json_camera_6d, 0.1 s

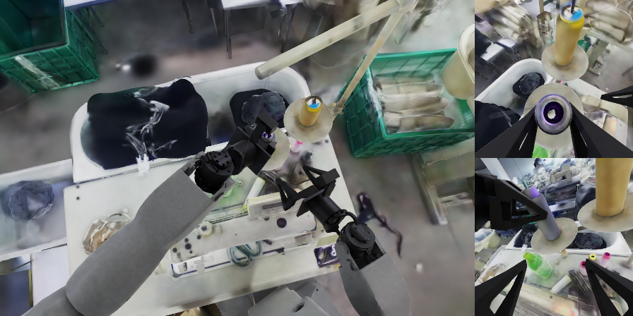R 144 46 716, -53 -65 54, 84 -35 41, 89. L 73 -46 702, 57 -35 74, 70 67 -23, 42. Camera 1041, 0 -26 -97
{"right": {"position": [0.144, 0.046, 0.716], "rotation": [0.081, -0.677, -0.731, 0.841, -0.347, 0.415], "gripper": 0.089}, "left": {"position": [0.073, -0.046, 0.702], "rotation": [0.419, -0.653, -0.631, 0.705, 0.672, -0.228], "gripper": 0.042}}

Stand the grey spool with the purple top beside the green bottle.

{"right": {"position": [0.143, 0.048, 0.718], "rotation": [0.081, -0.677, -0.731, 0.841, -0.347, 0.415], "gripper": 0.089}, "left": {"position": [0.072, -0.051, 0.678], "rotation": [0.420, -0.655, -0.629, 0.704, 0.672, -0.229], "gripper": 0.036}}
